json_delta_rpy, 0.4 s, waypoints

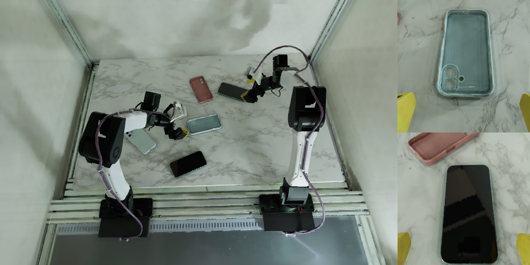R 513 -204 65, 29 71 -65, 92 -39 -1, 90. L 342 84 60, 17 -76 -63, -97 -23 2, 89. Camera -179 12 985, 46 1 -89, -2 -100 -2

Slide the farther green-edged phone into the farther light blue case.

{"right": {"position": {"x": 10.7, "y": 6.2, "z": -20.5}, "rotation": {"roll": -0.5, "pitch": -0.5, "yaw": 0.0}}, "left": {"position": {"x": 10.1, "y": -17.7, "z": -14.4}, "rotation": {"roll": -0.7, "pitch": -1.4, "yaw": 0.0}, "grip": 0.97}}
